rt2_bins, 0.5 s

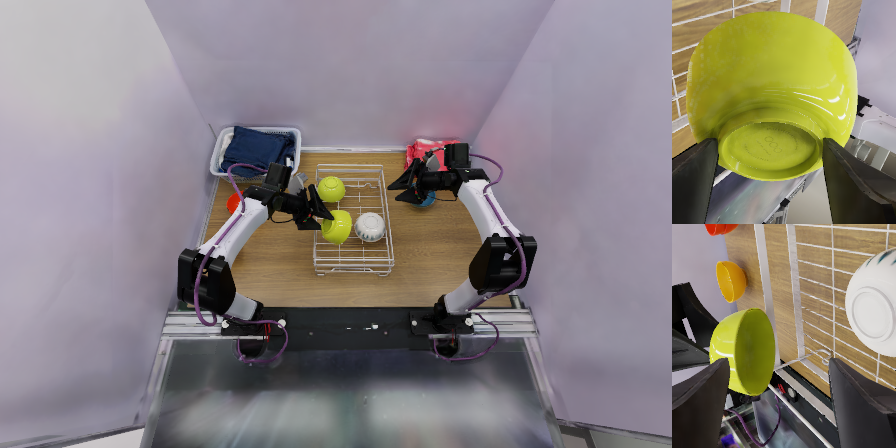R 361 -153 239, 39 76 -53, -8 -54 -84, 56. L 271 74 209, 18 -76 -62, 11 -61 78, 58. Camera -165 49 952, 49 -1 -87, -1 -100 1

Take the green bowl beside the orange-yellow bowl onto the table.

0 104 153 150 187 127 161 88 139 126 133 68 123 132 205
